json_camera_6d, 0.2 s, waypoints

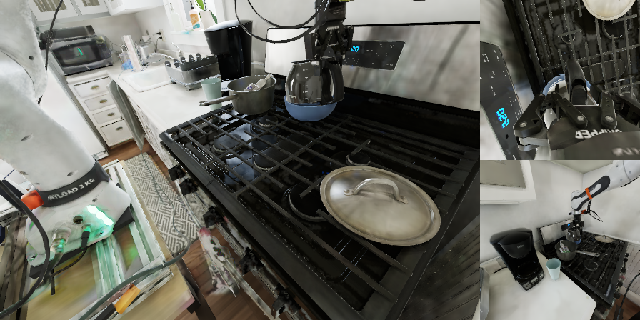R 248 -251 542, 18 87 46, -91 32 -26, 66. Camera 363, -12 -78 -62
{"arm": {"position": [0.248, -0.251, 0.542], "rotation": [0.373, 0.372, -0.850, -0.911, 0.322, -0.259], "gripper": 0.066}}

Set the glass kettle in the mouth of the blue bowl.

{"arm": {"position": [0.243, -0.271, 0.530], "rotation": [0.365, 0.379, -0.850, -0.915, 0.315, -0.253], "gripper": 0.075}}
